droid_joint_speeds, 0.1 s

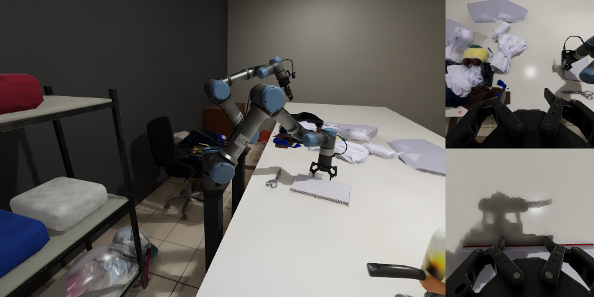R joints -54 -125 -94 -51 90 -44, 606 -37 0, 0 0 -100, 98 -20 0, 88. L joints -46 -53 -111 -84 71 41, 373 359 420, 48 0 -88, -2 -100 -1, 88. Camera 418 -1400 665, -29 89 -35, 95 31 0

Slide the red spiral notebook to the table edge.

[-0.07, 0.06, -0.11, 0.04, 0.00, -0.04, 0.00, 0.00, 0.00, 0.00, 0.00, 0.00, 0.00, 0.00]
